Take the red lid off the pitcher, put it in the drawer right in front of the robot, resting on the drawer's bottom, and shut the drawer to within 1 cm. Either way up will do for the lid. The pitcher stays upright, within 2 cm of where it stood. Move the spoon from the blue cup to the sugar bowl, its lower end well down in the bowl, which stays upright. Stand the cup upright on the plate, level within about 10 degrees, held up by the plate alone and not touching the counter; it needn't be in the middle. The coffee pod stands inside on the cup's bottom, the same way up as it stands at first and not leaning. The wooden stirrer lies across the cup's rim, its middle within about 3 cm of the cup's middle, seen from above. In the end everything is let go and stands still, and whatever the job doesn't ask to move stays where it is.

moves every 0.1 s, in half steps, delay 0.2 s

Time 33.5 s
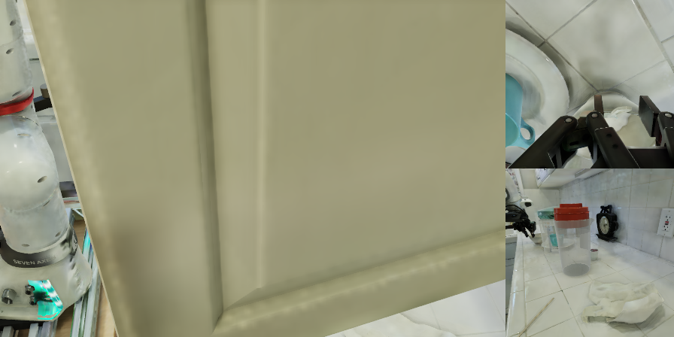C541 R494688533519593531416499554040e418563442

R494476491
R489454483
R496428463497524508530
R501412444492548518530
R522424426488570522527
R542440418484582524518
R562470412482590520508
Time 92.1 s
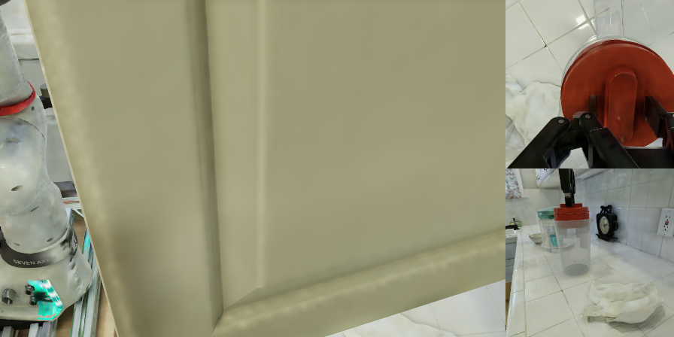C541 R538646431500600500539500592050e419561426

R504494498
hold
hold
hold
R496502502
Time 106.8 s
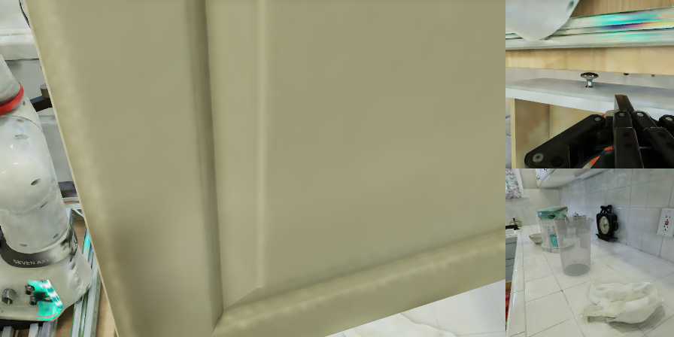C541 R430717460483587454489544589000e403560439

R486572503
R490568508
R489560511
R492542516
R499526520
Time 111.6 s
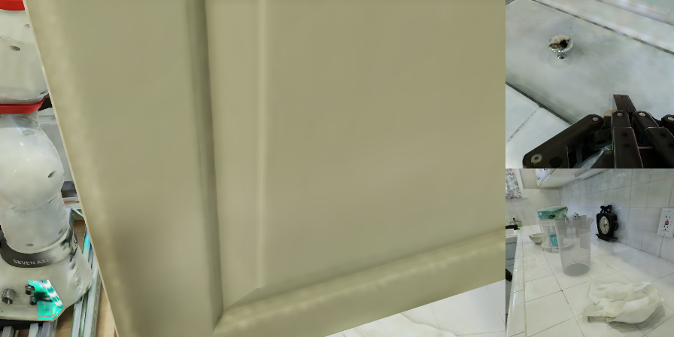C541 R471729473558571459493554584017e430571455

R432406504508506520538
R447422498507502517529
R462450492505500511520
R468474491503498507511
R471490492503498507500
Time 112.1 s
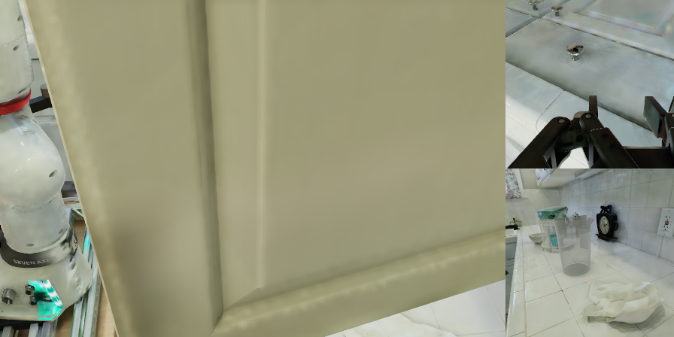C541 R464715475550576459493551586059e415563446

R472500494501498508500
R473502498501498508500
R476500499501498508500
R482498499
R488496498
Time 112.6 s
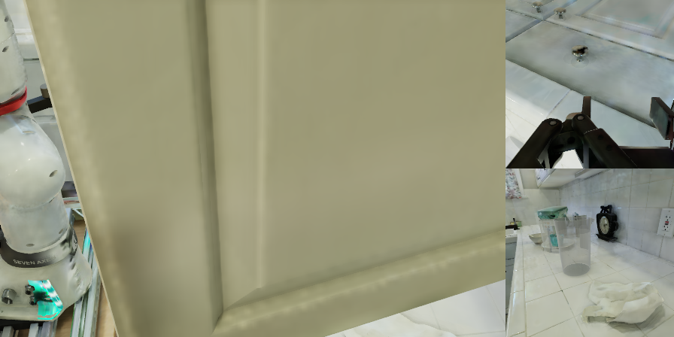C541 R462715474549577459492551586060e411562444

R495496498
hold
hold
hold
hold
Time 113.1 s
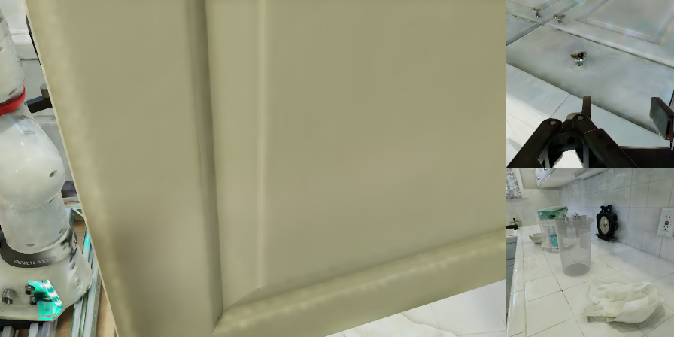C541 R460714474548578460490550586060e409561442

hold
hold
hold
hold
hold
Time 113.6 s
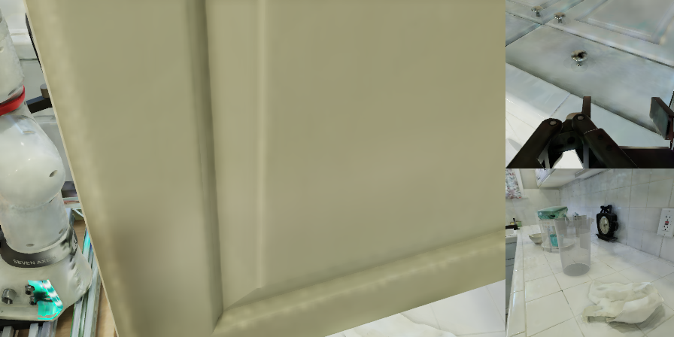C541 R460714474548578460490550586060e409561442

hold
hold
hold
hold
hold
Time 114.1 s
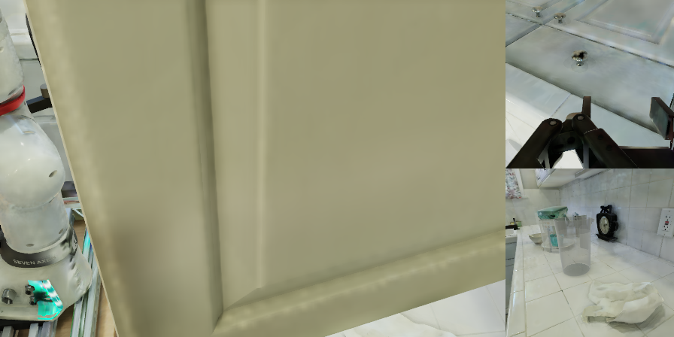C541 R460714473548578460490550586060e409561442

hold
hold
hold
hold
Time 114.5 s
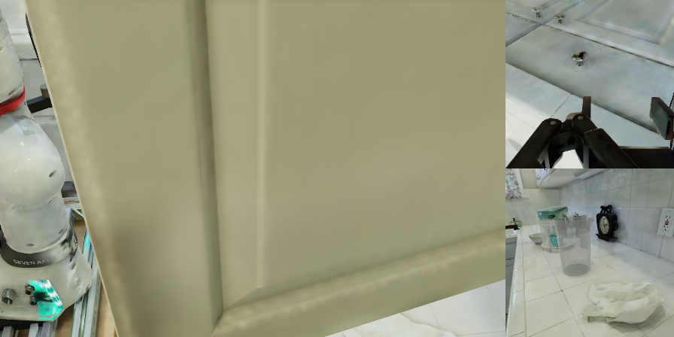C541 R460714474548578460490550586060e409561442

hold
R503500503
done
